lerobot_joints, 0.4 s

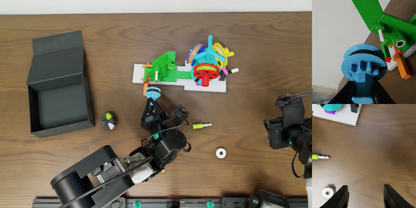R joints -16 51 50 -56 -16 -22, 233 -270 214, 57 11 -81, 19 -98 0, 35. L joints -56 101 28 49 -65 43, 319 64 135, 97 20 -17, -6 -45 -89, 19. Camera 42 40 915, 33 2 -94, 0 -100 -2
{"right_j1.pos": -16.2, "right_j2.pos": 51.5, "right_j3.pos": 50.4, "right_j4.pos": -56.4, "right_j5.pos": -16.3, "right_j6.pos": -22.3, "right_grip.pos": 39, "left_j1.pos": -55.8, "left_j2.pos": 100.7, "left_j3.pos": 27.9, "left_j4.pos": 49.1, "left_j5.pos": -64.6, "left_j6.pos": 43.0, "left_grip.pos": 20}

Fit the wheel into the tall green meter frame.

{"right_j1.pos": -16.2, "right_j2.pos": 51.5, "right_j3.pos": 50.4, "right_j4.pos": -56.4, "right_j5.pos": -16.3, "right_j6.pos": -22.3, "right_grip.pos": 39, "left_j1.pos": -53.9, "left_j2.pos": 113.2, "left_j3.pos": 30.4, "left_j4.pos": 63.9, "left_j5.pos": -63.6, "left_j6.pos": 48.4, "left_grip.pos": 0}
